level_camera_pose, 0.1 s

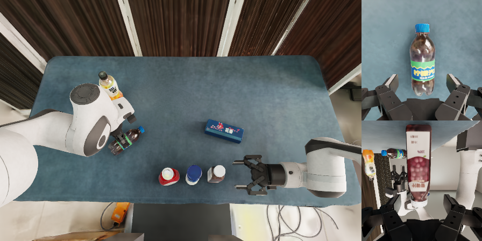R 200 738 104, -100 0 1, -1 0 -100, 70. L -238 757 256, -2 100 1, 62 2 -79, 79. Camera 863, 0 92 39, 100 0 0
R550684276400500501499500400070 L440689314498600501562502421079

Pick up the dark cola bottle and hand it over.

L441701314500600500562500422079
